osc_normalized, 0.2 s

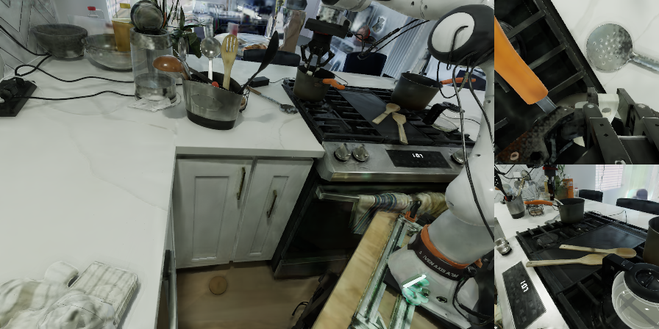R 628 -315 167, -2 10 -99, 96 29 1, 22. Camera 221 625 449, 43 -65 -63, -75 -64 15

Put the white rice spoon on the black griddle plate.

[0.002, 0.002, -0.001, 0.000, -0.003, 0.008, 1.00]
